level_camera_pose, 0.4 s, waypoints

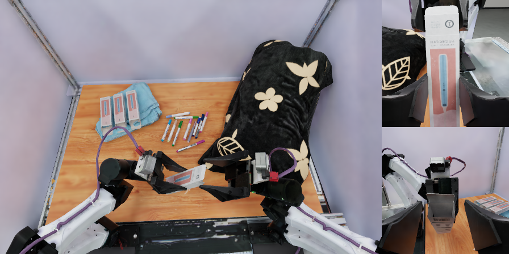R 49 558 171, -89 -44 13, 14 3 99, 68. L -13 630 172, 98 -14 -15, -15 -2 -99, 48. Camera 902, 1 87 49, 100 -1 0
R512639293411456513514503599068 L497657293598486485485498401048

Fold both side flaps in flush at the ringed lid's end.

R513641292412455514513504599068 L497657293598486485485498401037
